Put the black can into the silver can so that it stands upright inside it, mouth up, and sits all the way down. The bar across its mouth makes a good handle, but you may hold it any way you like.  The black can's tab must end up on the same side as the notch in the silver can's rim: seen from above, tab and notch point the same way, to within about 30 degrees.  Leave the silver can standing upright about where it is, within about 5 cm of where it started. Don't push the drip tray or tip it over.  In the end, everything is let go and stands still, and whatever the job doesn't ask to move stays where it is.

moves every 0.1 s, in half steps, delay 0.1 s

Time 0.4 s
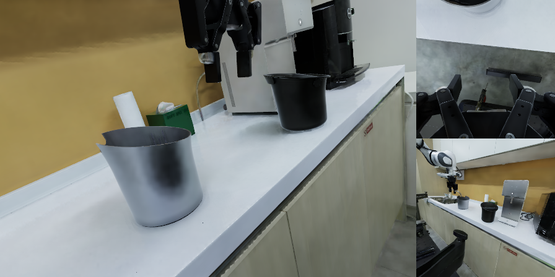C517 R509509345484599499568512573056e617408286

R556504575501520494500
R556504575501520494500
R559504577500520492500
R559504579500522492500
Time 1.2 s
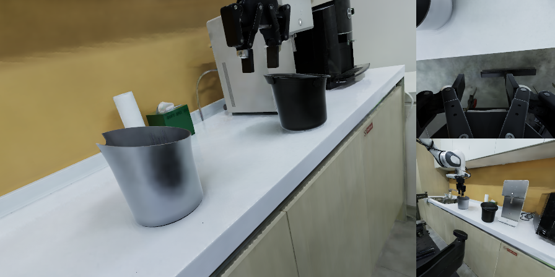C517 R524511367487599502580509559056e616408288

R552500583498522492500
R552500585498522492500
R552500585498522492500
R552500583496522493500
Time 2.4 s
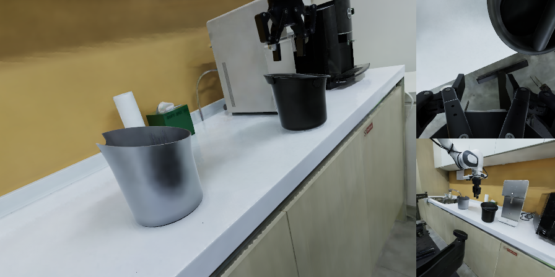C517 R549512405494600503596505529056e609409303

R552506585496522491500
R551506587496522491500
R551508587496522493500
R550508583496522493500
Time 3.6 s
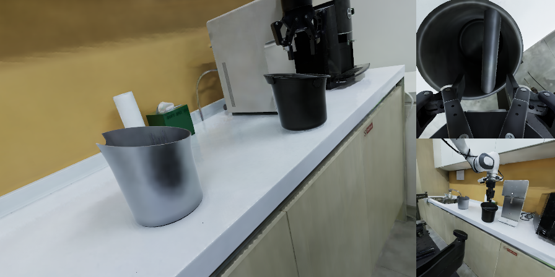C517 R565516429499600502600501507056e602413320

R512500516497506497500
R512500516495506497500
R514500517495506497500
R514500517498506498500
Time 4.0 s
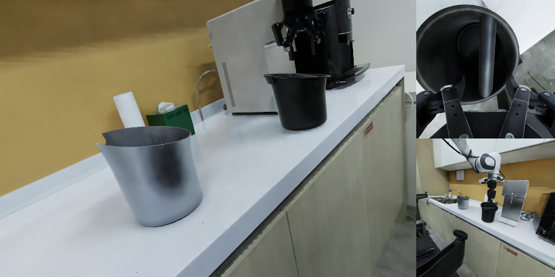C517 R566516432500600501600500505056e602414322

R509500512498506498500
R506500507
R503498503
R503498503
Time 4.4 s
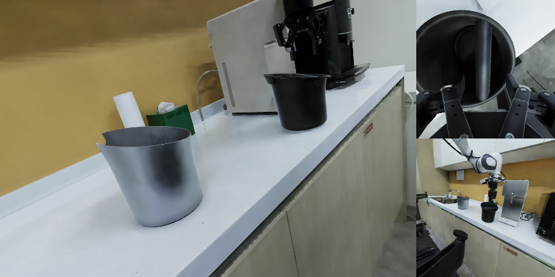C517 R567517433500600501600500504056e602415323

R503496503
R502498502
hold
hold
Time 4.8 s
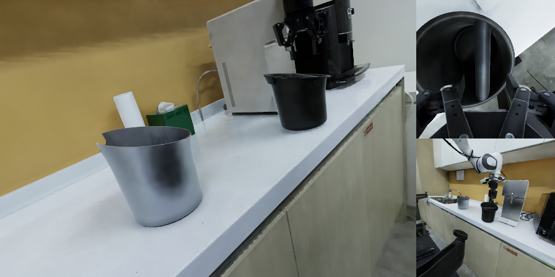C517 R568516433500600500600500503056e601415323

hold
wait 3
R498514500
R498528498
R496552499
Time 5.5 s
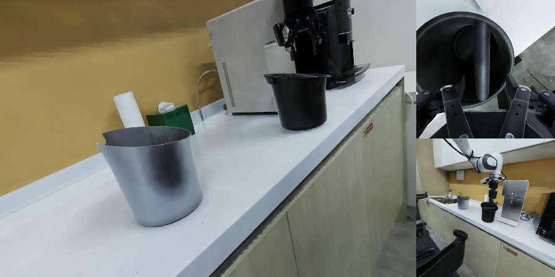C517 R568517433501600499600499503056e601416324

R494570499
R492562500
R492560500
R492552500
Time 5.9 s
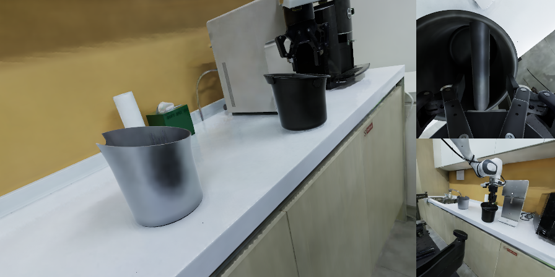C517 R568526433502600498600498502056e599417327

R491544498
R491540496
R491536496
R491530496
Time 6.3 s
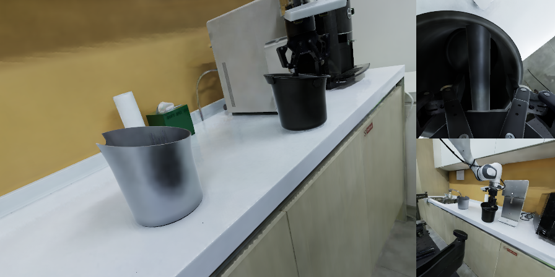C517 R568532434502600498600498502056e598418330

R491526496
R491524496
R490522494
R490524494
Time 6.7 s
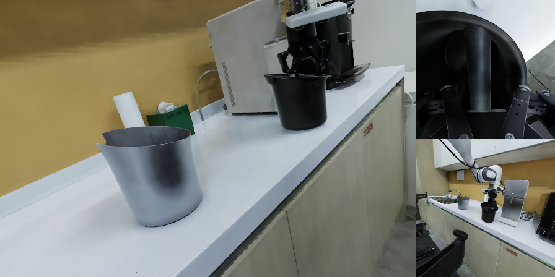C517 R568535434502600498600498501056e598419331

R490520494
R493514495
R493510495
R493506495
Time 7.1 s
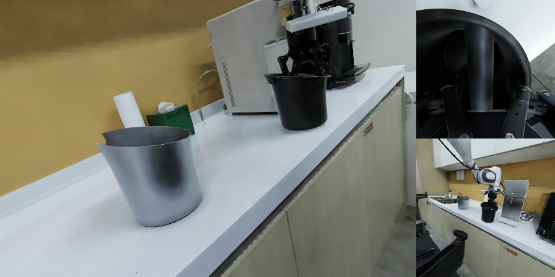C517 R568537434502600498600498501056e597420331

R493504495
R493506495503496503460
R494504493503496503460
R497502495502496502460
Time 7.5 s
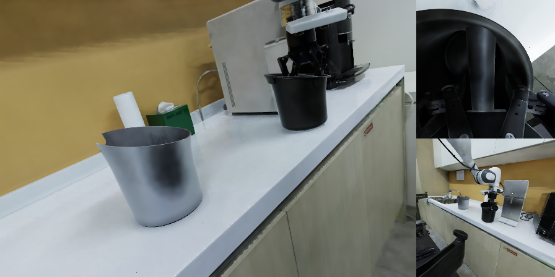C517 R567538434501600499600499502045e597420331

R499498494500498502460
R499494496500498500464
R501494496500500500473
R502494498500500500472
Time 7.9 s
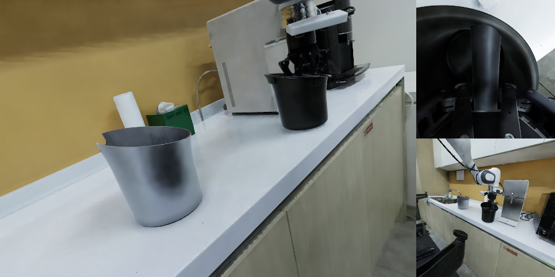C517 R567539434501600500600499503028e597420331

R502494498500500500472
R502494498
R500494498
R500494500
R500494500
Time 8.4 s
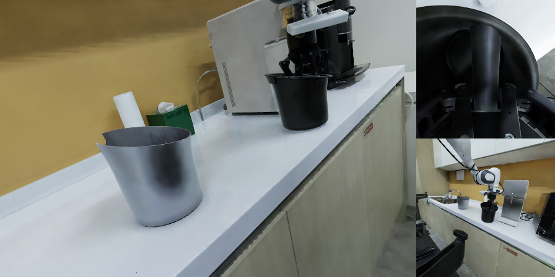C517 R567539433500600499600500503028e597419331

R500494500
R500496500
hold
hold
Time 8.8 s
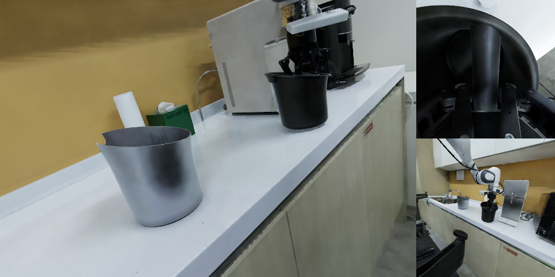C517 R567538433500600500600500503028e597419331

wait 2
R500488500
R500478500
R488450492
R476424485500498500490
R447406467500496500490
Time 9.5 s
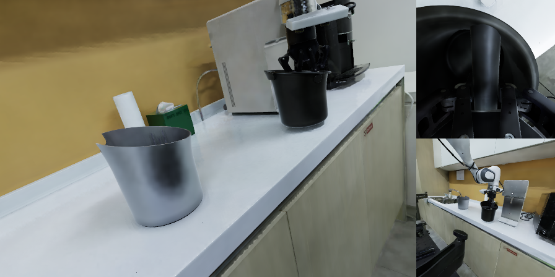C517 R566534432500600499600500503028e598418328

R425398451502494498490
R410400438501496496490
R407404435501496496490
R407408435501496496490
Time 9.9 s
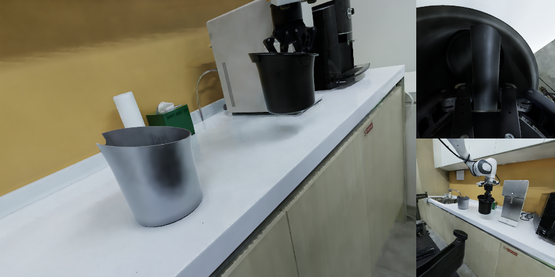C517 R553518423499600499600502509028e600414320

R412410440
R413410444501498496490
R412410446
R410410447503498495490
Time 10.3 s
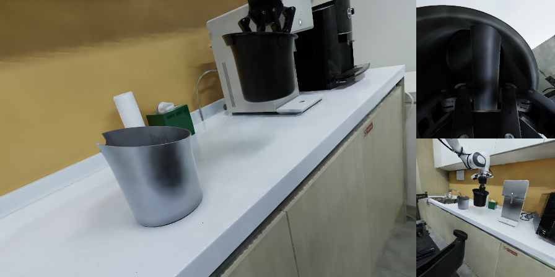C517 R538505412498600499599502513028e601412313

R408410447503498495490
R414426454
R421440461503500495490
R426452465
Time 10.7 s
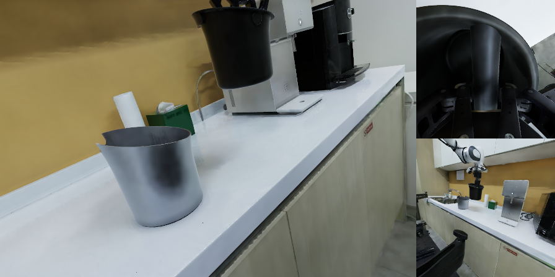C517 R524492401498600499599502516028e601411309

R451472484
R449478483501502496490
R442482480
R428482471501500496490
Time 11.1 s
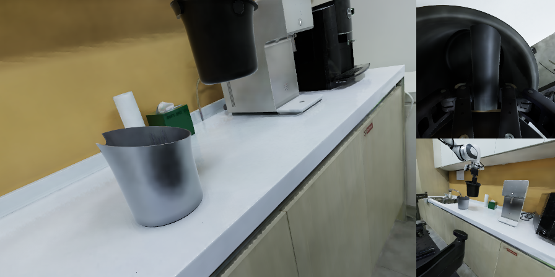C517 R517488395499600499598501518028e600411308

R439488483
R432496481
R428502482501502496490
R419504476
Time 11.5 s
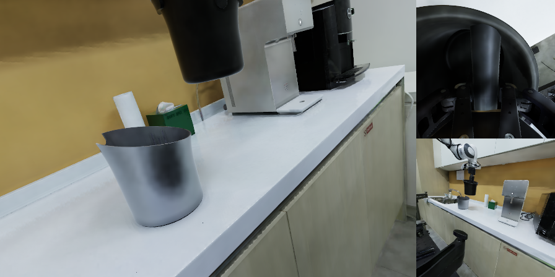C517 R508486388498600499598502520028e598411307

R433506487
R429508483501502496490
R426510482
R416512474501502496490
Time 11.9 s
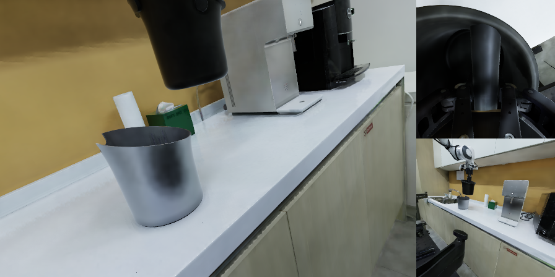C517 R499486382499600499597502522028e595412308

R433512485
R429514483503502495490
R424514482
R419514477502502498490
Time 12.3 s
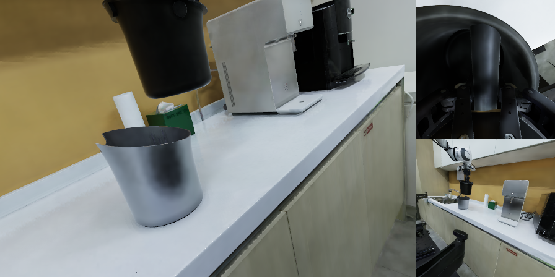C517 R490487375499600499597501524028e591413309

R429514483
R436514488
R443512494501504496490
R446512498
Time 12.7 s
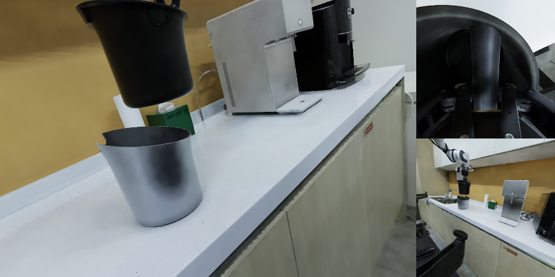C517 R482488370499600499597501526028e587415310

R451510499
R455510500502504498490
R460510503
R469510507
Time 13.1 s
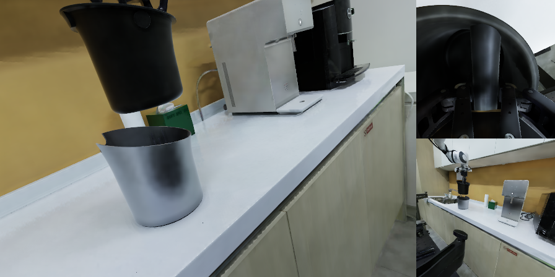C517 R478488367499600499596501527028e585416311

R471510509502504498490
R471510509502504498490
R469510507503504497490
R468512505503506495490
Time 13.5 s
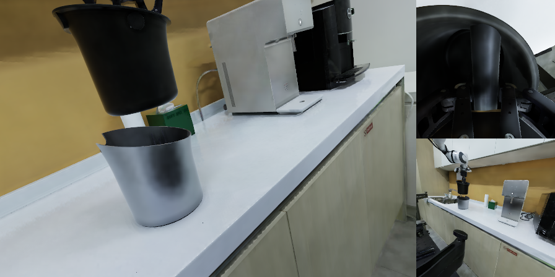C517 R476488366499600499596501527028e584416311

R471512509501506496490
R476510512502506498490
R479510515502506498490
R481510517502506498490
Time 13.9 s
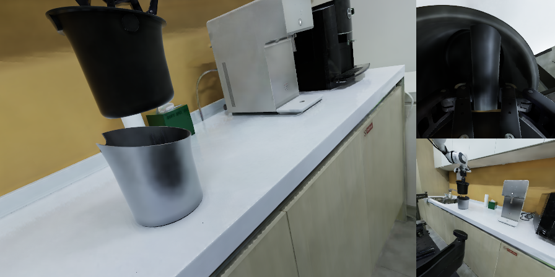C517 R474488365499600499596501527028e583417312

R483508516502506498490
R483510516502506498490
R484508512
R488506509
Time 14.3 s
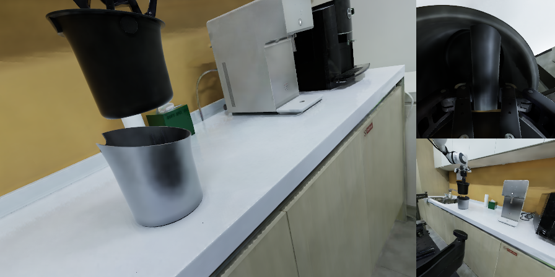C517 R473489366500600500597500526028e581418313

R493502504
hold
hold
R504496499
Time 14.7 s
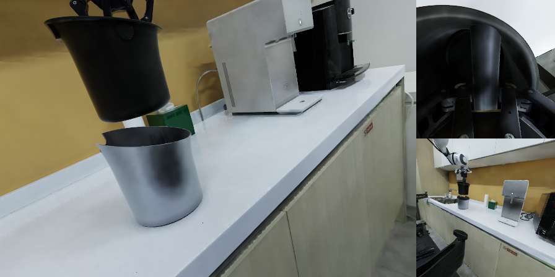C517 R472490367500600500597500525028e579419314

R504498499
R504500499
R504500499
R504500499
R504500499
R504500499
R504500499
R504500499
R504500499
R504500499
R504500499
R504500499
R504500499
R504500499
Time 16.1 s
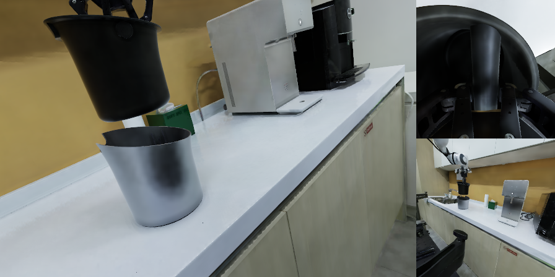C517 R472490367500600500597500525028e580419314

hold
hold
hold
hold
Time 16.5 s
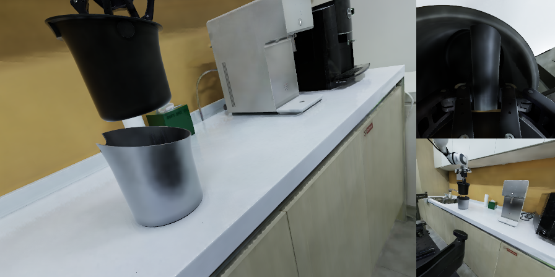C517 R472490367501600500597499525028e580418314

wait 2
R496512501
R496522501
R496550501
R496572501
R496590501
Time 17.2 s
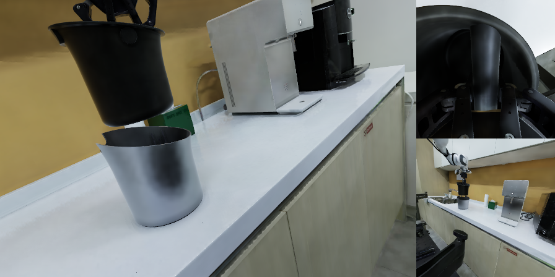C517 R473494367501600500597499525028e580419314

R494600501
R493576504
R491578504
R491582504
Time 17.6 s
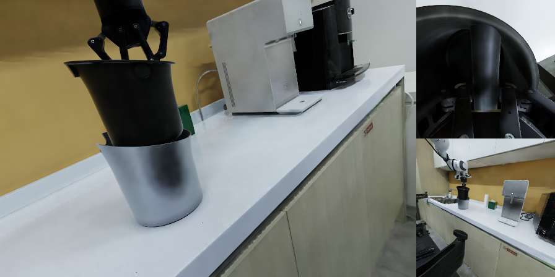C517 R473507366501600500597499525028e579419314

R489566505
R489574505
R489578505
R489582505
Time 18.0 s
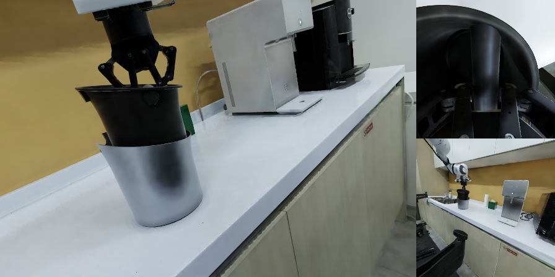C517 R473517367501600500597499525028e578420315

R488580503
R488560503
R488552503
R489542505
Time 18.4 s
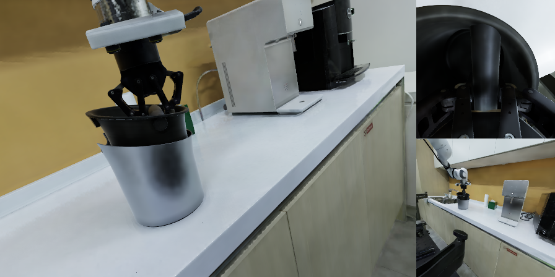C517 R473527366501600500597499525028e576422317

R489538505
R489536505
R488532503
R488530503
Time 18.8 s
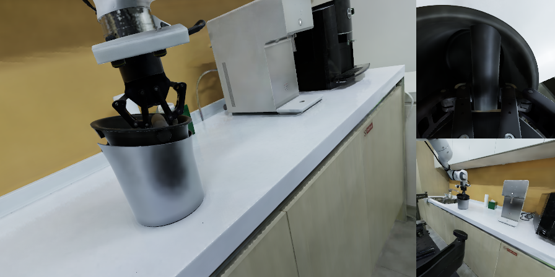C517 R473532367501600500597500526028e574423318

R488530503
R488528503
R489530505
R489524505
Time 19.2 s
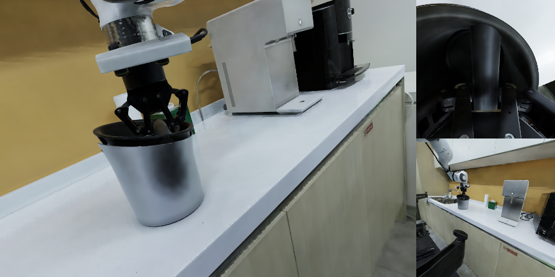C517 R473535366500600500597500526028e574424318

R491518504
R490512502
R490510502
R490508502
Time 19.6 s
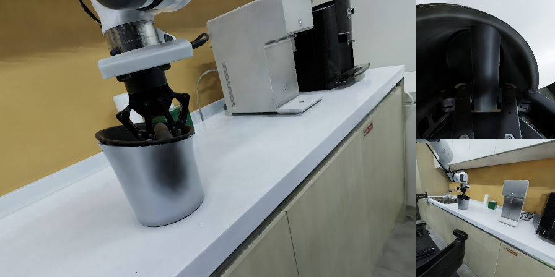C517 R473536367501600500597500526028e573424319

R490508502
R490508502
R490506502
R490504502
R492502502
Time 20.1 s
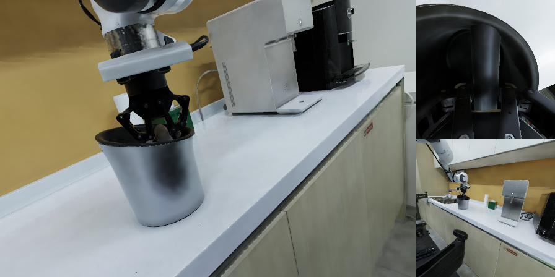C517 R473537367500600500597500525028e573424319

R492502502
R496502501
hold
hold
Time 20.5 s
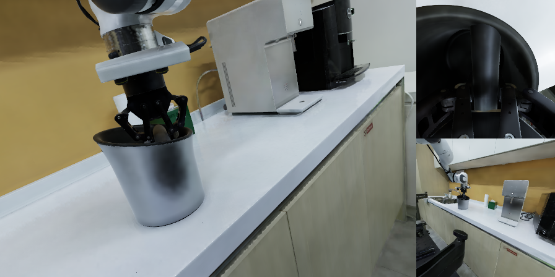C517 R472537367500600500597500525028e572425319

R502500500500500498525
R502500500500500498525
R502500500500500498525
R504500499500500498519
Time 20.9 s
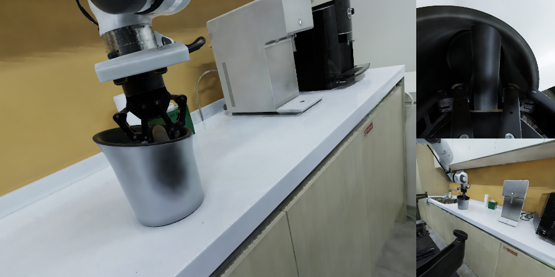C517 R471536367500600500597500525043e572425319

R506486499500500498511
R506470499
R506428499
R505390497
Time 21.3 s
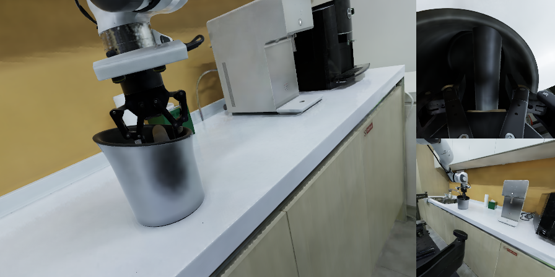C517 R471534368500600500597500525054e573424319

R509356494
R512336491
R513354487498500500530
R511380485496500501530
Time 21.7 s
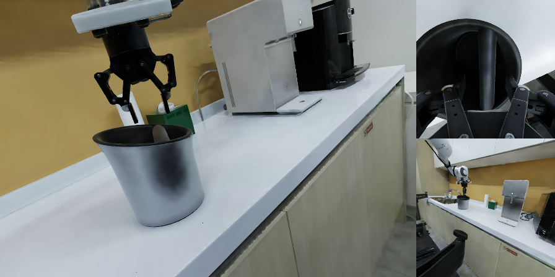C517 R471513369501600502597499524056e576422316

R509430486496500501528
R507470486494498501519
R505494485494498501511
R505500485494498501500
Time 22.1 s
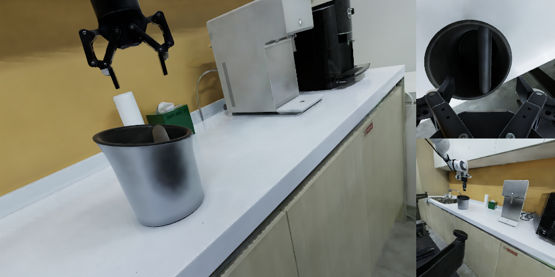C517 R471504369501600503597499524083e578420314

R505500485494498501500
R505500485494498501500
R505500487
R506500490
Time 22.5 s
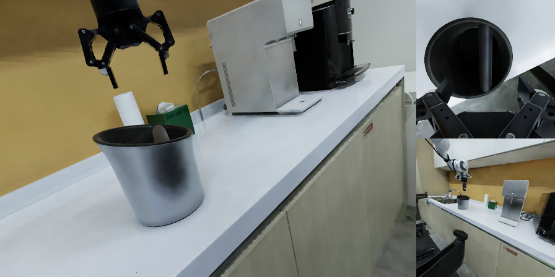C517 R471504368501600501597499524083e578420314

R505500495
R505498497
R506496499
R506496499
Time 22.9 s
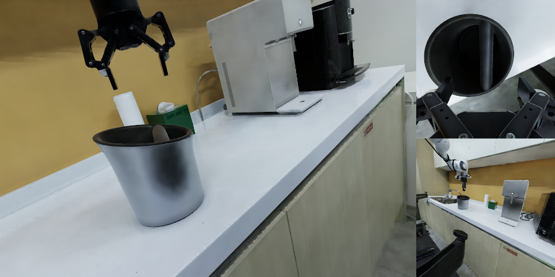C517 R471505367500600500597500525083e578420314

R504496501
R502498502
hold
hold
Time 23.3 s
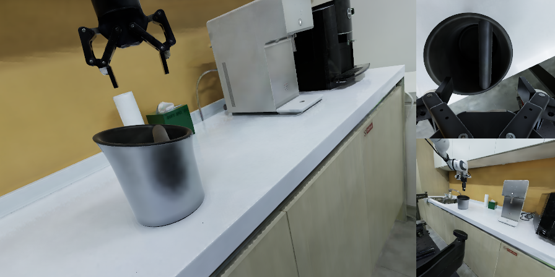C517 R472504367500600500597500525083e579419314

hold
hold
hold
hold
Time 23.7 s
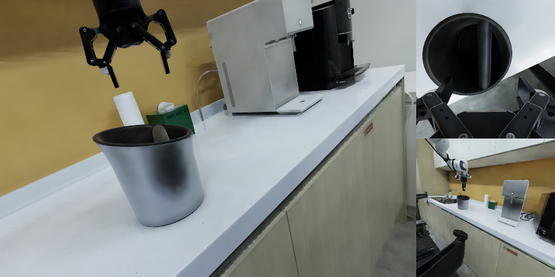C517 R472504367500600500597500525083e579419314

hold
hold
hold
hold
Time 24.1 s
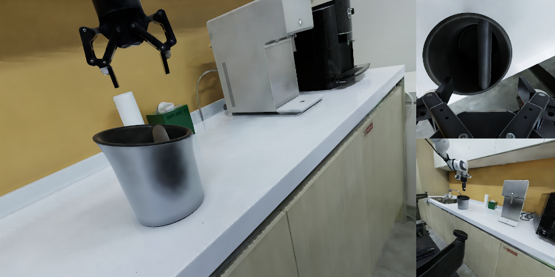C517 R472504367500600500597500525083e579419314

hold
hold
hold
hold
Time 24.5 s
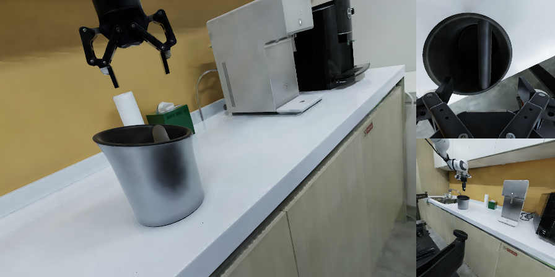C517 R472504367500600500597500525083e579419314

hold
hold
hold
hold
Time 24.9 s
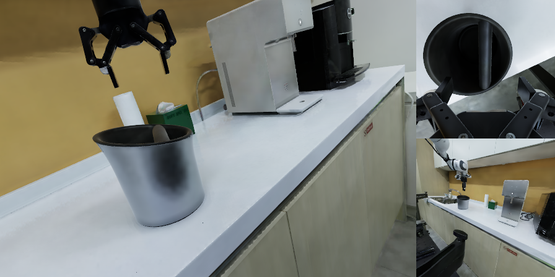C517 R472504367500600500597500525083e579419314

done
